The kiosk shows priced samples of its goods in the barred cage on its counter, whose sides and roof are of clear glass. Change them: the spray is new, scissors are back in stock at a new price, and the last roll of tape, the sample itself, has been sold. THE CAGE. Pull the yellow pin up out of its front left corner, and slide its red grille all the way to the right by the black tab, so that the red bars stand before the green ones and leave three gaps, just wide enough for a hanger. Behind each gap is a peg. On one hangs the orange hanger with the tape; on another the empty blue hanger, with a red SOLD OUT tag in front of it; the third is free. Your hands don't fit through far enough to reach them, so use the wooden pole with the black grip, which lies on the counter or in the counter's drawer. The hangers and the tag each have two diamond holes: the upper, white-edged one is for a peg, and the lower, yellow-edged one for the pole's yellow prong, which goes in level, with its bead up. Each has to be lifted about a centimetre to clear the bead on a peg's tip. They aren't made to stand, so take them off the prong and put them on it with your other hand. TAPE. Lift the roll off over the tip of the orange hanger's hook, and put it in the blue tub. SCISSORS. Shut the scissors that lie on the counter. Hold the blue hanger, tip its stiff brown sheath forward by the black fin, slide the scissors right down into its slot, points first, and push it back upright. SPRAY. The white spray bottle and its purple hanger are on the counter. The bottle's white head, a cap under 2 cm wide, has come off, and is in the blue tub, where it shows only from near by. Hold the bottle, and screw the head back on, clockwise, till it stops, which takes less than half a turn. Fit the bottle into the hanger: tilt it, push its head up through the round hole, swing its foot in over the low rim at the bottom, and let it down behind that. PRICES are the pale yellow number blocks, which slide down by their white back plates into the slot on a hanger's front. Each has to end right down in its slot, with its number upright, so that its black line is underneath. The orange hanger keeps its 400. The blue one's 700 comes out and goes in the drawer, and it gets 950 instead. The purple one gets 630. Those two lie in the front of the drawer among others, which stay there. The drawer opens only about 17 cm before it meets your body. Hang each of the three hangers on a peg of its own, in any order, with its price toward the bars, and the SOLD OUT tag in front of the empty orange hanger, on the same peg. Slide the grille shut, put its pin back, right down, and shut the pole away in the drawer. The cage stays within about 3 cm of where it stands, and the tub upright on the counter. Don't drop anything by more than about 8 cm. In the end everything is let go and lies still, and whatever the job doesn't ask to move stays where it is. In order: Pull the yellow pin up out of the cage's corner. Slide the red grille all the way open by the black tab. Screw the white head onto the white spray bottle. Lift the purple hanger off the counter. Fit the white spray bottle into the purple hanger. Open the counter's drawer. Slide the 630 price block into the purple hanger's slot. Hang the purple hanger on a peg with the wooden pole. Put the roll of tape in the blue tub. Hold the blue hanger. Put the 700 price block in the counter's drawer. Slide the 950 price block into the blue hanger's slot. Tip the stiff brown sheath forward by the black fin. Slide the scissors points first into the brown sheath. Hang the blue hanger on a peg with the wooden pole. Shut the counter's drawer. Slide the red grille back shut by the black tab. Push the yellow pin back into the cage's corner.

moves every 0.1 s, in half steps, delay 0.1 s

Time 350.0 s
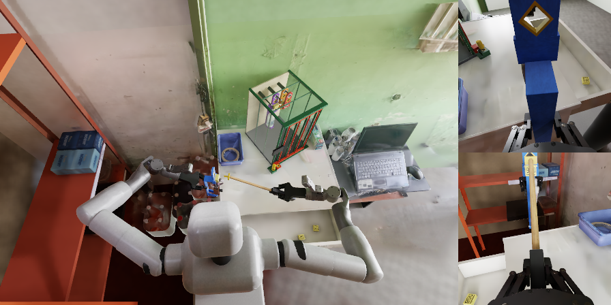C559 R547772363403516516516499599018e617740277 L470779373589542485483500401030e375717318

R479504501e512440528
R470506500498496501490e510448535
R466506499e507458538
R466506501497496503490e503470533
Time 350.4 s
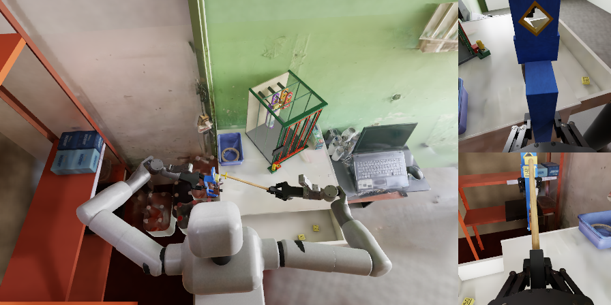C559 R543772364403516516516499599018e619732281 L470779373589542485483500401030e375717318

R476504498e502484525
R489504498e499494511
R494500500
R496500501
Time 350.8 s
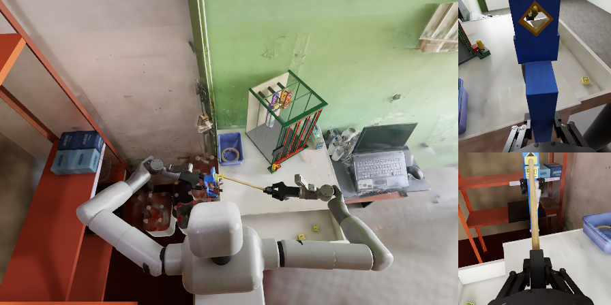C559 R540773363402516514514501599018e619728284 L470779373589542485483500401030e375717318

R496498501
R497498503
R497498503
hold
hold
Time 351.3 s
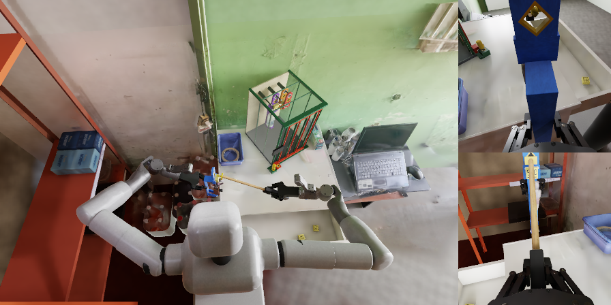C559 R540773363402515514514501599018e619728285 L470779373589542485483500401030e375717318

hold
R494500502
R490500501
R485500499
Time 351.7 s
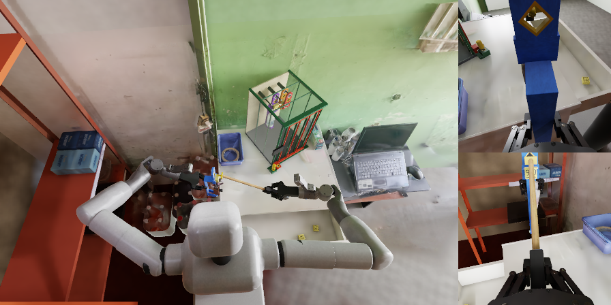C559 R539772364402515514515500599018e619728285 L470779373589542485483500401030e375717318

R485502499
R485502499
R485502499
R487502498
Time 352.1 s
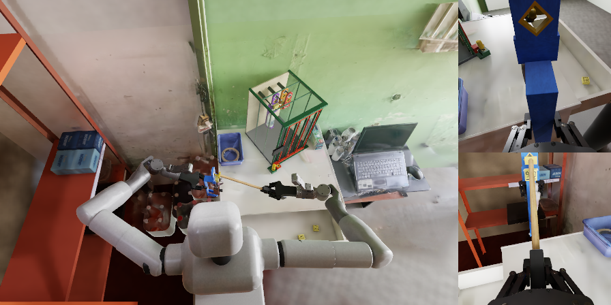C559 R536772364402515514515500599018e620728286 L470779373589542485483500401030e375717318

R489502498
R489502499
R489502499
R491502499
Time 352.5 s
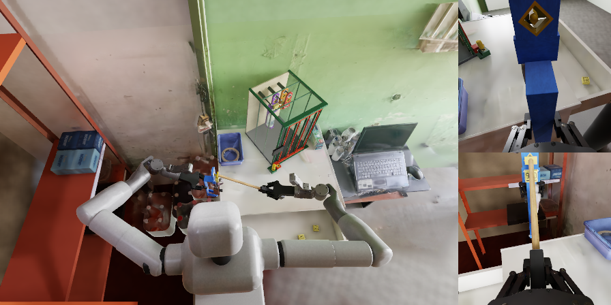C559 R534772365402515514515500599018e619727287 L470779373589542485483500401030e375717318

R493504498
R491504499
R491502499
R490502497
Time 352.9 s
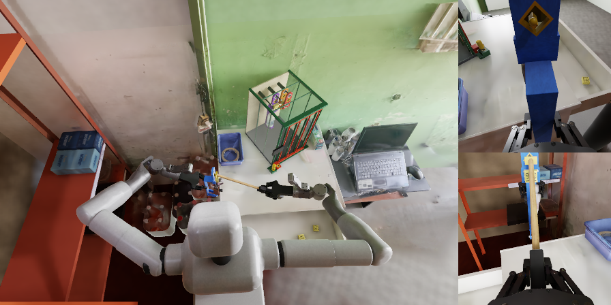C559 R532772365402515514515500599018e619727288 L470779373589542485483500401030e375717318

R493498498
R497494497
R499490498
R500486500
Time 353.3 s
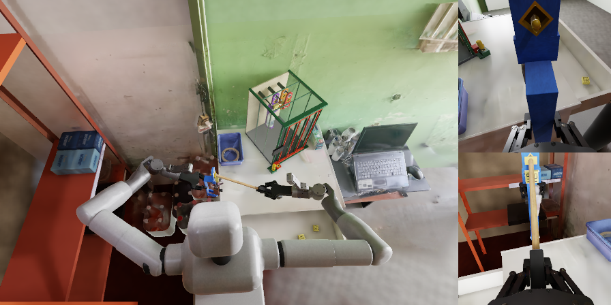C559 R532772365402515514514501599018e619727288 L470779373589542485483500401030e375717318

R500490500
R500496500
hold
hold
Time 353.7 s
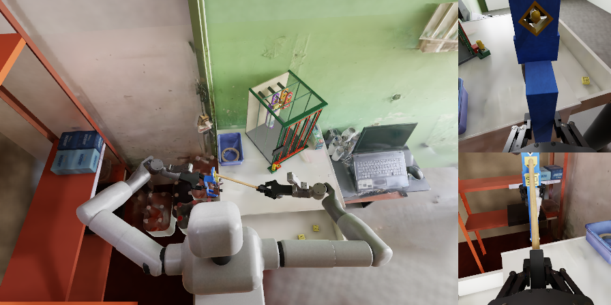C559 R532770365402515514514501599018e619727287 L470779373589542485483500401030e375717318

R500498500 L500500500500500500523
R500496500 L500500500500500500523
R500494500 L500500500500500500520
R500492500 L500500500500500500505
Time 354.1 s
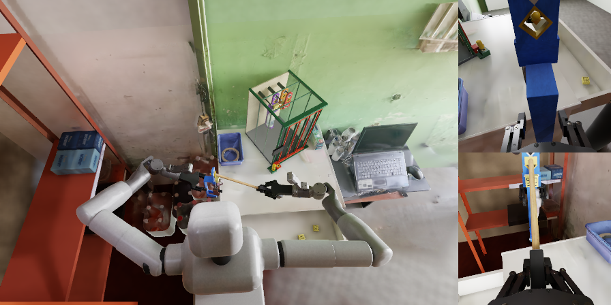C559 R532770365402516514514501599018e619727287 L470779373589542485483500401051e375717318

R500494500
hold
L494496502
L490494501
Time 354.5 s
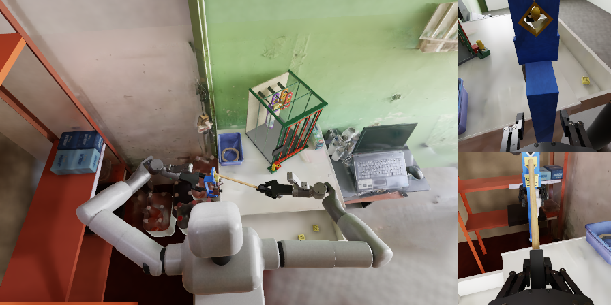C559 R532770365402515514514501599018e619727287 L470779372589542484483500402051e375717318

L487492504
L487492506
L487494506
L489494506
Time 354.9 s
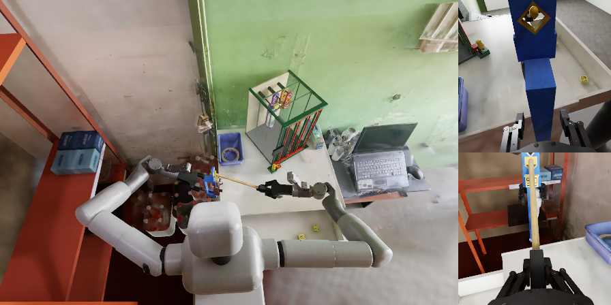C559 R532769365402515514514501599018e620727287 L468778373589542484483500402051e374717317

L493494504
L493494504
L492494503
L491494503
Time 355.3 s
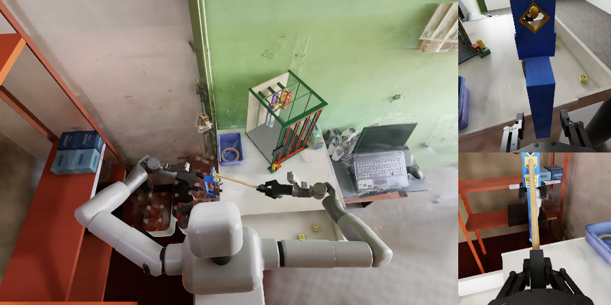C559 R532769365402515514514501599018e619727287 L467777373589542484483500401051e374717317

L491494503
L491494505
L491494505
L491494505
